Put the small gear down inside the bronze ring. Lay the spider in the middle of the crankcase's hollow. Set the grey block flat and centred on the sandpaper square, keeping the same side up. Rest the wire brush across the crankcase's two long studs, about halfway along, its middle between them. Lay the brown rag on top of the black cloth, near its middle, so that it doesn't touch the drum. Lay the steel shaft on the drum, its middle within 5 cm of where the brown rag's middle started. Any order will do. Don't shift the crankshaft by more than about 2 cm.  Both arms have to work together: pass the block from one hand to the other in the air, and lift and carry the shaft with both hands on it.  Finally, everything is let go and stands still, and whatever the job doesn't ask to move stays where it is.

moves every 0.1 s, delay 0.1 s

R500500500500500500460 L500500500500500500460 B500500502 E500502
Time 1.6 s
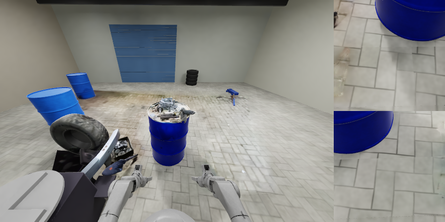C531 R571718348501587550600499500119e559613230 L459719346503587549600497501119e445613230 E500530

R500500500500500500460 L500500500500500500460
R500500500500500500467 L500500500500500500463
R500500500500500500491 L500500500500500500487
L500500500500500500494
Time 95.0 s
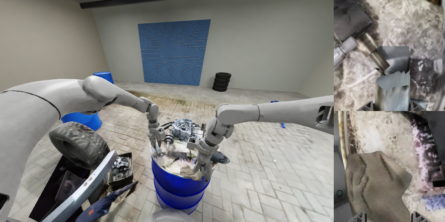C531 R543654334487599505540501592044e617545296 L481662376507600494432500427034e451524321 E500530

L499493504500481500490
L501494503501481500490
L502495503501481499490
L502495502500481499490
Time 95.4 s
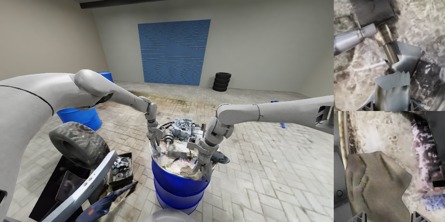C531 R543654334487599505540501592044e617545296 L480661377508600496451500413034e449520321 E500530

L501496502500481500490
L501497502500481500490
L502497502500481499490
L501497502500481499490
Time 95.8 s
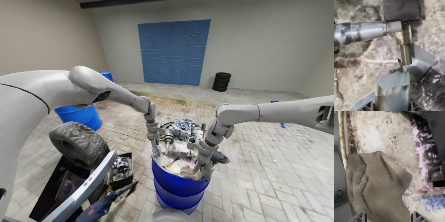C531 R543654334487599505540501592044e617545296 L480660377509600498476500403034e447518321 E500530

L501497502500481500490
L501498502500481500490
L501498501500481500490
L500499499500481500490
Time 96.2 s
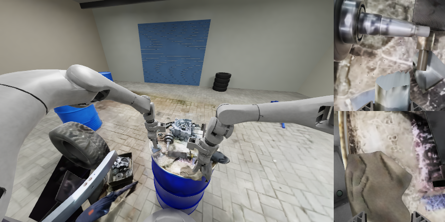C531 R543654334487599505540501592044e617545296 L479660378509600501503501400034e446517320 E500530

L500499499500481500490
L500500499500481500490
L500500499500481500490
L500500498499481499490
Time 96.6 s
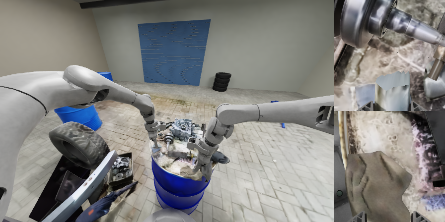C531 R543654334487599505540501592044e617545296 L479660379508600505534502406034e444517320 E500530

L500500499499481499490
L499500501500481500490
L499500500499481500490
L499500499499481500490
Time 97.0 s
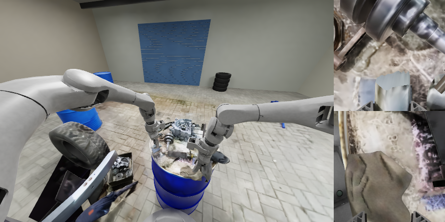C531 R543654334487599505540501592044e617545296 L479660379507600506555501417034e443519321 E500530

L499500500500481500490
L499501499500482500490
L499501500499482499490
L500500500499481499490
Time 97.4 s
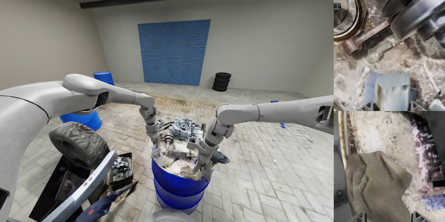C531 R543654334487599505540501592044e617545296 L478660379505600508577501437034e441521321 E500530

L500500501500481500490
L501500500500481500490
L502500502500481499490
L501500503501481499490
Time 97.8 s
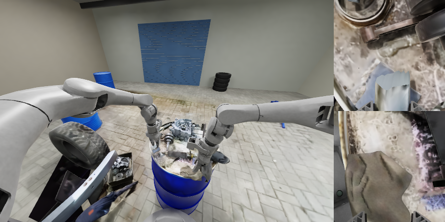C531 R543654334487599505540501592044e617545296 L477660378502600508592501460034e439524321 E500530

L501502503501481499490
L502504501500481499490
L502506501500482499490
L503507500500482499490
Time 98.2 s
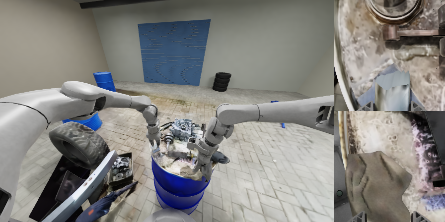C531 R543654334487599505540501592044e617545296 L477662379500600510599501486034e437526321 E500530

L503506500500489499490
L503504500500497499490
L503503500
L503504501
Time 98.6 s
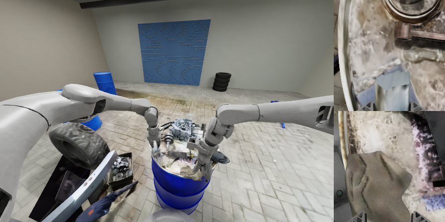C531 R543654334487599505540501592044e617545296 L477664379499600509600501496034e437528321 E500530

L503503500500500499516
L503501500500500500516
L503500500500500500512
L503500501
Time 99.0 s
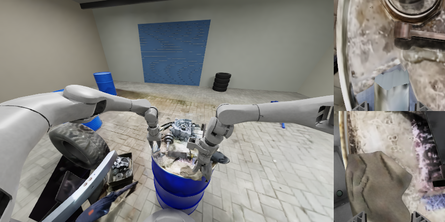C531 R543654334487599505540501592044e617545296 L477665379499600509600501496046e437528321 E500530

L502500501
L502500500
L503500500
L502494499
L502488498
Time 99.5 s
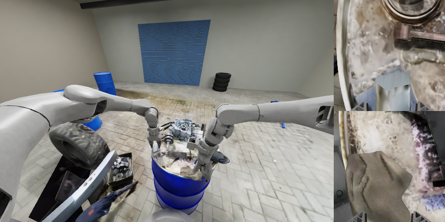C531 R543654334487599505540501592044e617545296 L478665379499600509600501496047e437528321 E500530

L499484499
L499483500
L500483500e497484498
L500486500e499485498
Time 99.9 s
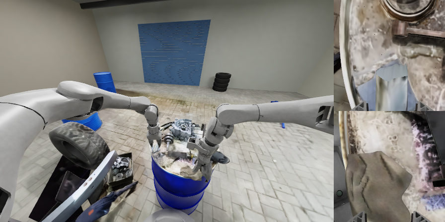C531 R543654334487599505540501592044e617545296 L478660378499600509600501496047e435524320 E500530

L500486499501500500510
L501486495501500499510
L498487493500500500506
L497487493
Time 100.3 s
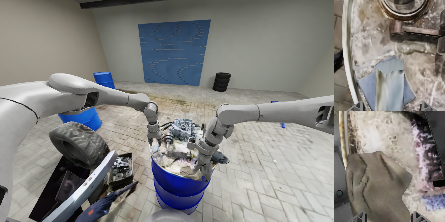C531 R543654334487599505540501592044e617545296 L478654375500600509600501495056e433519319 E500530

L498487493
L498489494
L498494498e499489498
L498498500e502492499
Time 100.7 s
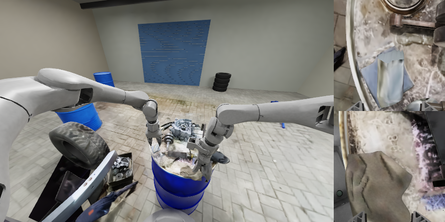C531 R543654334487599505540501592044e617545296 L477651372499600509600501496056e431516318 E500530

L502497502
L501498501
hold
hold
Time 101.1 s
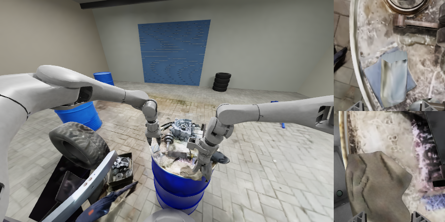C531 R543654334487599505540501592044e617545296 L477650373499600509600501496056e431515318 E500530

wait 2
R498506501
R496511502
R496515502500499499500
R496516501e494499507
R496517501e495498506
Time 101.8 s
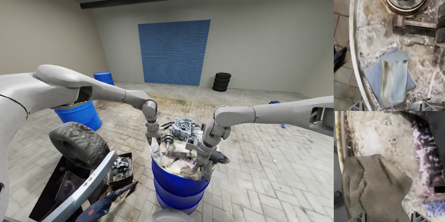C531 R542660333488599504539501592044e615546298 L477650373499600509600501496056e431514318 E500530

R494512507
R495511505501499501500
R497511501
R498509498
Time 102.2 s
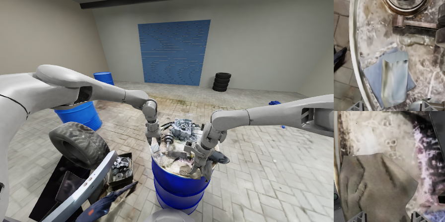C531 R540663336487599506539500592044e614546300 L477650373499600509600501496056e431514318 E500530

R498507499e496497505
R498507498e496496505
R497501502500500500491
R498500502500500500491
